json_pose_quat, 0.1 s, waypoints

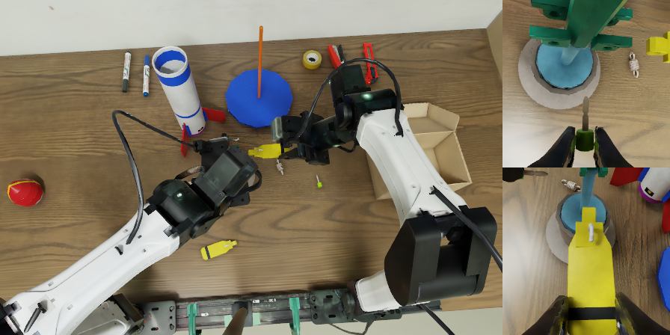R 330 -110 179, 6 68 -73, 99 1 10, 29. L 265 7 169, 47 -20 -86, 1 -97 23, 10. Camera 54 -25 835, 34 -2 -94, -7 -100 0
{"right": {"position": [0.330, -0.110, 0.179], "rotation": [0.226, -0.640, -0.675, -0.289], "gripper": 0.029}, "left": {"position": [0.265, 0.007, 0.169], "rotation": [0.111, 0.963, 0.031, 0.243], "gripper": 0.010}}

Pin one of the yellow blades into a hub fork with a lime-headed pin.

{"right": {"position": [0.332, -0.102, 0.181], "rotation": [0.236, -0.637, -0.668, -0.303], "gripper": 0.000}, "left": {"position": [0.273, 0.000, 0.185], "rotation": [0.131, 0.956, 0.035, 0.259], "gripper": 0.000}}
